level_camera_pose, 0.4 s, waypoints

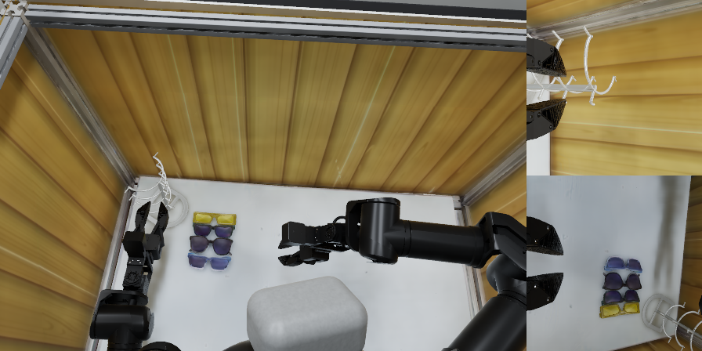R 66 1058 296, -53 85 9, 2 -9 100, 22. L -295 1065 436, 2 26 97, 100 6 -3, 27. Camera 1270, 1 89 45, 100 -1 0
R516765324447585509502491600022 L426766359502526597600506497027

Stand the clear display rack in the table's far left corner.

done
